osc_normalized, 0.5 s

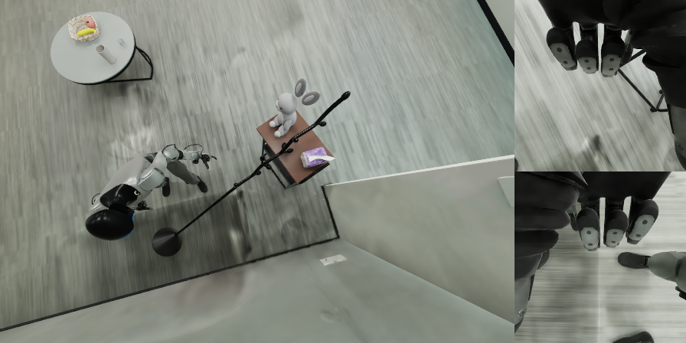R -40 -226 463, 44 54 -72, 39 61 69, 91, tips -27 -51 133, -35 -166 122, -3 -86 84, 11 -90 81, 23 -97 75. L -65 345 560, 87 4 -49, -42 60 -68, 93, tips -9 46 137, -17 165 129, 9 90 84, 21 93 81, 32 98 73. Camera 319 517 1760, -13 8 -99, 51 86 0

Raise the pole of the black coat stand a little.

[0.466, 0.100, 0.076, -0.144, -0.198, 0.485, -1.00, 0.000, 0.000, 0.000, 0.000, 0.000, 0.000, 0.000, 0.000, 0.000, 0.000, 0.000, 0.000, 0.000, 0.000, 0.000, 0.379, -0.046, 0.076, -0.012, -0.286, -0.055, -1.00, 0.000, 0.000, 0.000, 0.000, 0.000, 0.000, 0.000, 0.000, 0.000, 0.000, 0.000, 0.000, 0.000, 0.000, 0.000]
